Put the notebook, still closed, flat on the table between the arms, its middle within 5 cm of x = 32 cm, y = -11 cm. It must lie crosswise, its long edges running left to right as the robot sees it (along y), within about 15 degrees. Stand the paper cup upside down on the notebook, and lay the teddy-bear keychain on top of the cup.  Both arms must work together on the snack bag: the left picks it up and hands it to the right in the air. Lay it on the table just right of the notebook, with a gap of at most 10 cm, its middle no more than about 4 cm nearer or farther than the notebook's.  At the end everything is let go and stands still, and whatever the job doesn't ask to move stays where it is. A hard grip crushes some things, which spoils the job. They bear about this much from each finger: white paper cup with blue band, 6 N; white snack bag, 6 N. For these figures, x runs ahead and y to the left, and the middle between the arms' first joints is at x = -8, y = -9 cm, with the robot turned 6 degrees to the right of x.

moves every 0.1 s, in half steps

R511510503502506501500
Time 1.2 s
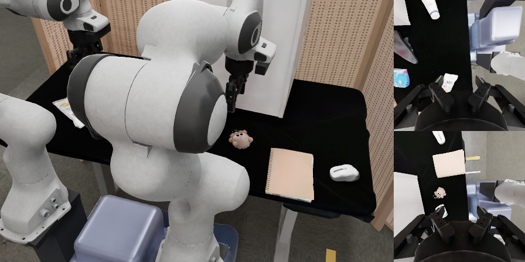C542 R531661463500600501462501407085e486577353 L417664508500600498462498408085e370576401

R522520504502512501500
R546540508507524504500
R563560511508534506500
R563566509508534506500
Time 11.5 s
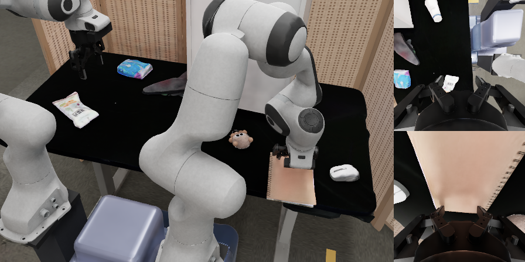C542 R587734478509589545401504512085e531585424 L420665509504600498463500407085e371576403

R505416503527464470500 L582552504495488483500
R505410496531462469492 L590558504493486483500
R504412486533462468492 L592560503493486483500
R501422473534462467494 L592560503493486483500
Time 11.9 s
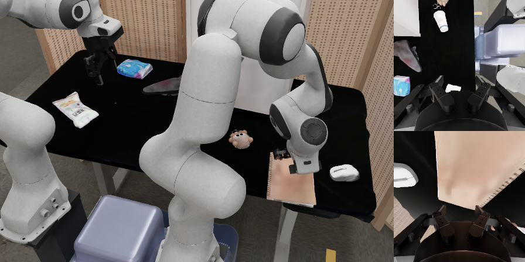C542 R586726474509582557402517492077e528580417 L432671510513599497468501405085e372573409

R500432463534462467500 L593560505495486481500
R498440457534462467500 L593560505495486481500
R500444456532464466500 L590560504495486481500
R500448456532462466493 L590558504493486481500
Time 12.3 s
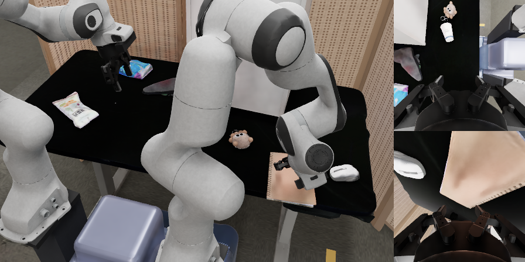C542 R582722465506571570408532475075e527576408 L445678511524597496474503404085e375570418

R502448456530462467493 L590558504493486481500
R504450453530460467500 L591558506493486483500
R505450453530462465500 L591558508495486483500
R509452452530462465500 L592558509495488483500
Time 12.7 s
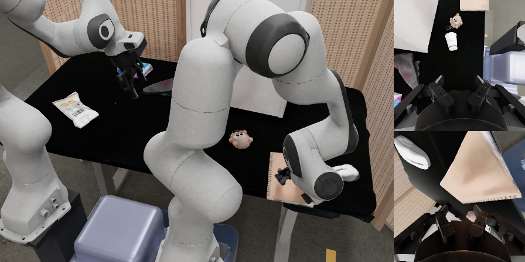C542 R579718456498560580420548462069e528575402 L457684511533594496482503402085e380569427

R509456450530462465500 L594556511495488481500
R511460449530462465493 L595556513495490481500
R514464446529462463493 L594558517495490481500
R515474444527462463495 L592558518497490482500
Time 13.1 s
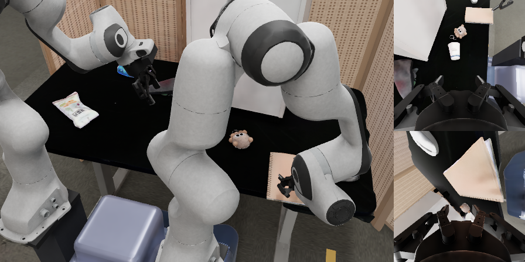C542 R575713448489548587437564456062e530575396 L470691511544590496488502401085e387569436

R517484441525462464500 L593560520497490482500
R520496438523464464500 L593562520498490484500
R524506437523464464500 L593564520498490484500
R530516438525484462492 L591568520498490484500
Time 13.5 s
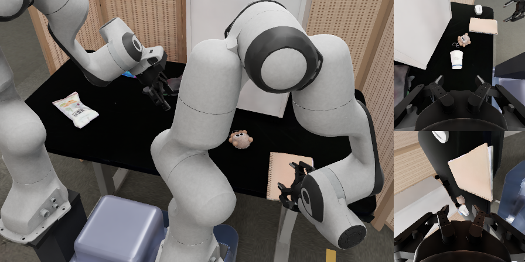C542 R571710438480539590456579457061e535577394 L482697512553585497495500400085e397570445

R532526437526500459492 L588572519499490482500
R530538436529514456495 L582580519501492487500
R530544436529522456500 L574588519500496494500
R531554439531528456491 L563588518
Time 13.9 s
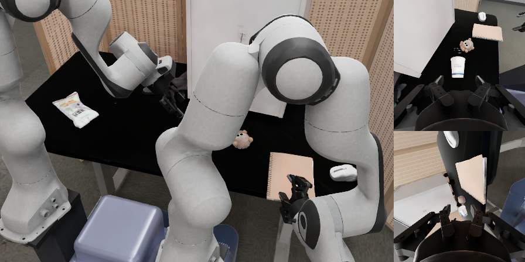C542 R570713431488529595469590469054e544581392 L492705512559581498499499400085e407574452

R531562441529530456491 L554584516
R532570443529530456494 L540568516
R532576445529528456500 L529554513
R537582454525522462500 L520536511
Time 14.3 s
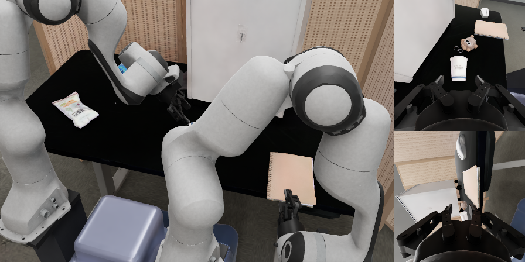C542 R568718422509511599486598490045e560595386 L497715513559581497498498400085e416579459

R538584464520518467500 L513522509
R539580475514512475500 L510514507
R537572483511508478500 L508510506
R537556490508504483500 L507510504
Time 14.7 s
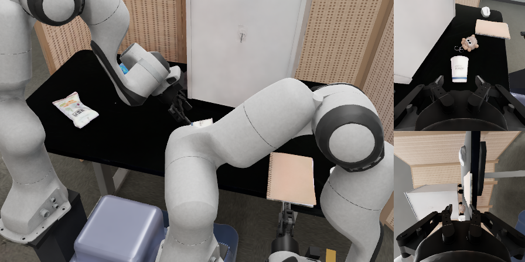C542 R568726418517502599495600499045e570609381 L498716514559581498499498400085e417580460

R538550494504502486500 L507510502
R538544496501502489500 L507510502
R538544496500502492500 L504508501
R538542496500502492500 L502506501
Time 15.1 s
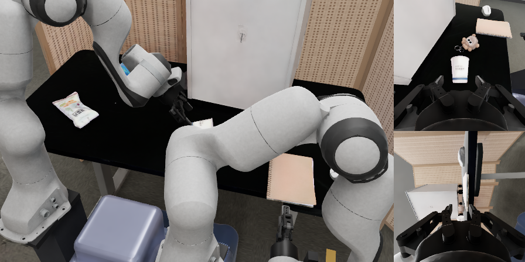C542 R568729417517500598497600500045e573615380 L499717514558581499499499400085e418581461

R536542494500502492500
R536542494500502492500
R534538495498502494500
R534532497498502494500
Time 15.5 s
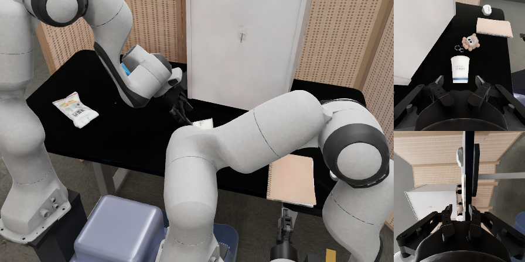C542 R568731417517500599497600500045e574617379 L499718514558581499499500400085e418581461

R534528497498502494500
R537524498500502492500
R537524498500502492500
R537524498500502492500
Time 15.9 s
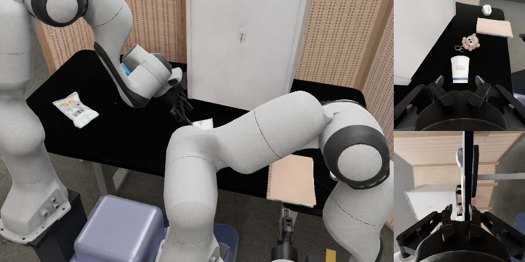C542 R570732417518500598498600500045e575618379 L499718514558581499499500400085e418581461

R531522498
R520516498
R508510498
hold
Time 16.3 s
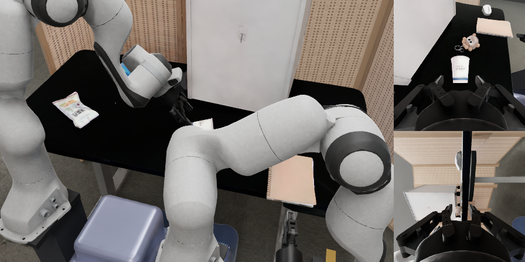C542 R573735416518500598500600500045e576620378 L499718514558581499499500400085e418581461

hold
R500494500
R500494500
R500494500
R500494500
R500494500
R500494500
R500494500
R500494500
R500494500
R500494500
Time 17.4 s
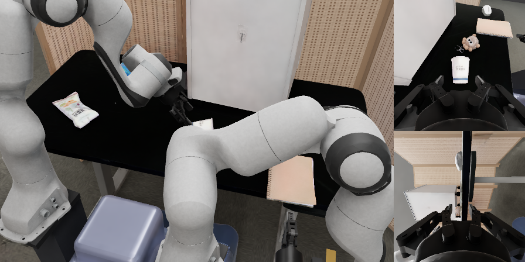C542 R573735416518499598500600501045e576621378 L499717514558581499499500400085e418581461

R498496501
hold
hold
hold
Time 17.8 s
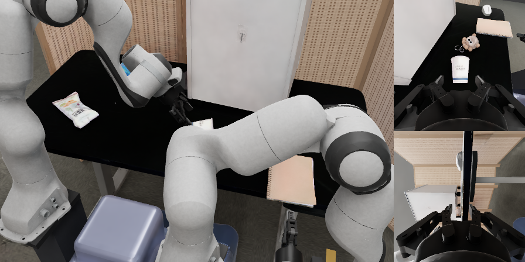C542 R573734417518499598501600501045e575620378 L499717514558581499499500400085e418581461

hold
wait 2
R502504506 L504510499
R504504515 L508520498
R508504535499500502489 L518542497
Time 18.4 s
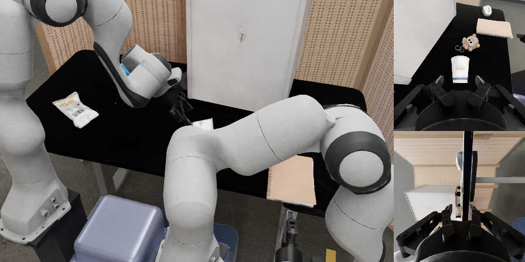C542 R573734417519499598501600501044e575620378 L499718514559581499499499400085e419581461

R513506554499500502489 L526566495
R509504554499498502492 L526562497
R509504560499496502492 L533564499
R510504559499498502492 L537558504
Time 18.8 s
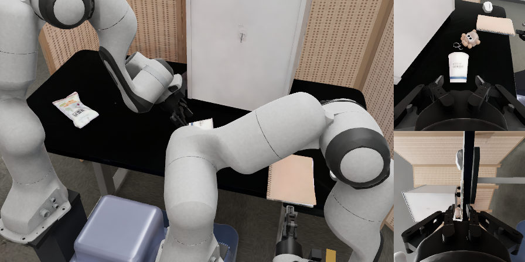C542 R574735423519499598501600501029e575619381 L499724513559581499499499400085e422584463

R512504551499498502494 L535548507
R511504547 L535546507
R509504541 L535542505
R508504537 L533540505
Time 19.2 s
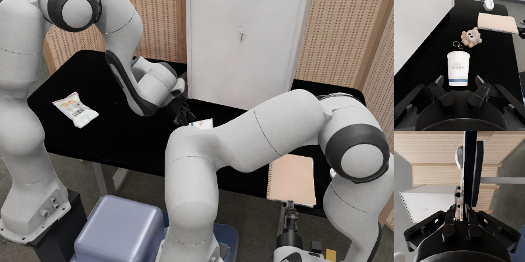C542 R576735429518499598502600501026e575619384 L502728512559581498499498400085e425587466

R505504534 L528536505
R505504532 L526532505
R505504532 L522528506
R506504527 L522524506
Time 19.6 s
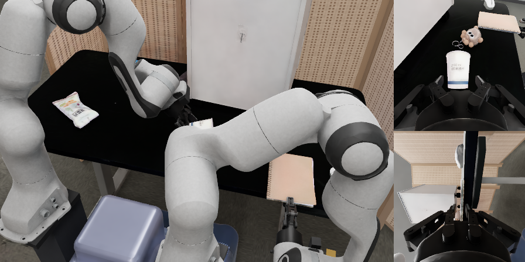C542 R576735432518499598502600501026e575618385 L503730512559581498499498400085e426588467

R506502527 L521522507
R505502526 L518520505
R504502522499500504474 L516520506
R503504518499500504474 L516518504
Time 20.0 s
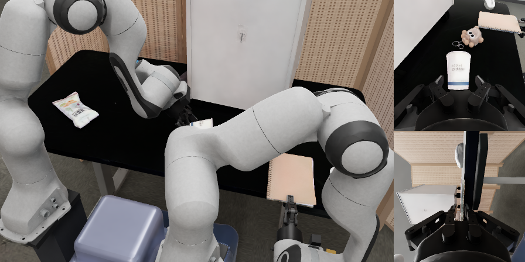C542 R577735433518499598502600501018e575618386 L504730513559581498499498400085e427589467

R502504514499500504478 L516518504
R501502512499500504486 L516518504
R502500514499500504491 L511514503
R502500514499500502491 L505508503
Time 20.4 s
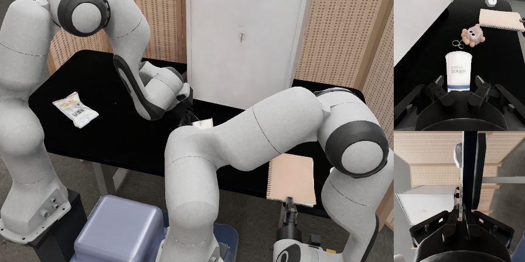C542 R577735434519500598500600500009e575618386 L506732513558581499499499400085e429591468

R504500513501498502491 L501502504
R503498512 L499496502
R502498508 L498494501
R501498504 L498494501
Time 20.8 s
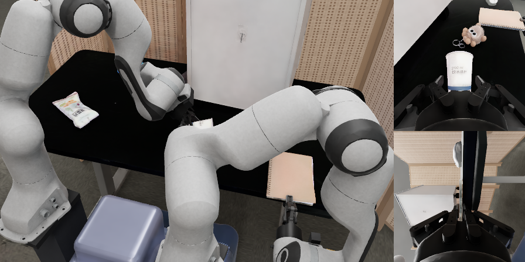C542 R577735435518500598500600500009e575617387 L506733513558581499499500400085e429591468

L498494499
L498494499
L498494499
L498494499
L498494499
L498494499
L496496499
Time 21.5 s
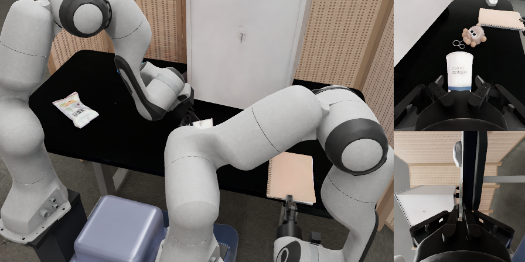C542 R577735435518500598500600500009e575617387 L506733513558581499499500400085e429591468

L495498497
L495500497
L495500497
L495500497
hold
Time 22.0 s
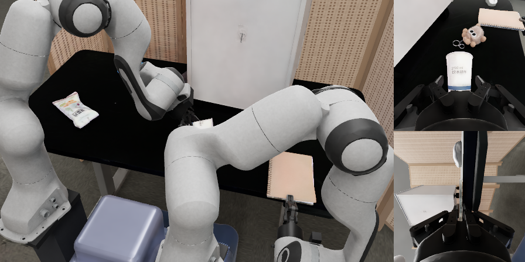C542 R577735435518500598499600500009e575617387 L506733513558581499499500400085e429591468

hold
hold
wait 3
R495500491
R496500485
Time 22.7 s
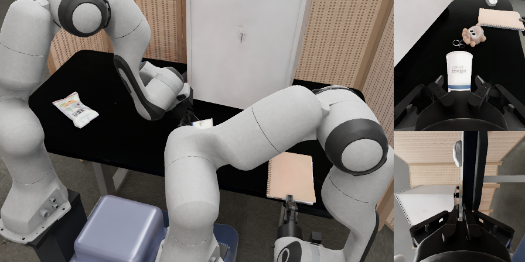C542 R577735435517500599499600500009e575617387 L505732513558581499499500400085e429591468

R493500469
R494502456
R496502457
R497502461
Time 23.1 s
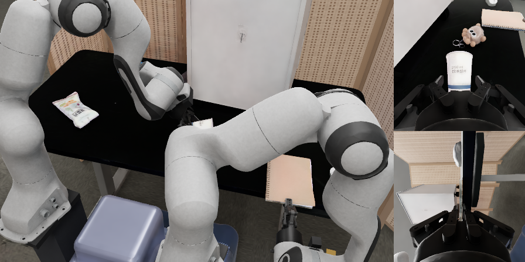C542 R575735431516500599499600500009e575618385 L505732513558581499499500400085e429591468

R497502468
R498502478499504496521
R500502485499504496521
R502502491499504496521
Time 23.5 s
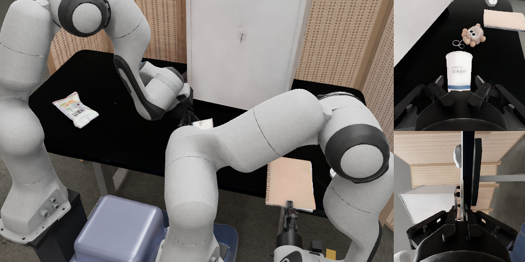C542 R575735429517499598498600501022e575618383 L506732513558581499499500400085e429591468

R500504492499502496512
R498508492497502497505
R498508492
R498508492
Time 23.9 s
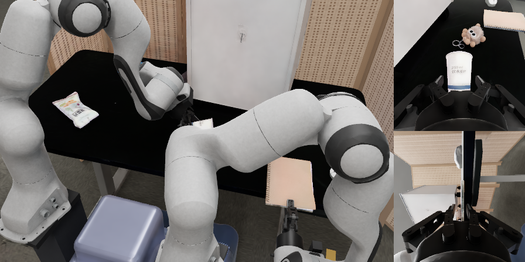C542 R575734428518499598499600501030e575618383 L506732513558581499499499400085e429591468

R499508496
R498506499
R499504502
hold
